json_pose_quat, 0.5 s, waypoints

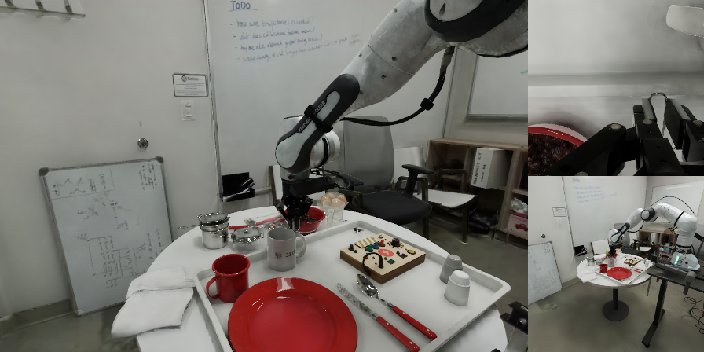R 739 47 80, 3 -4 -100, 5 100 -4, 13. Camera 127 485 445, 85 -46 -26, -48 -87 -3
{"arm": {"position": [0.739, 0.047, 0.080], "rotation": [0.017, 0.026, 0.999, -0.019], "gripper": 0.013}}

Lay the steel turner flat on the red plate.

{"arm": {"position": [0.703, 0.046, 0.131], "rotation": [0.049, 0.014, 0.998, -0.019], "gripper": 0.000}}
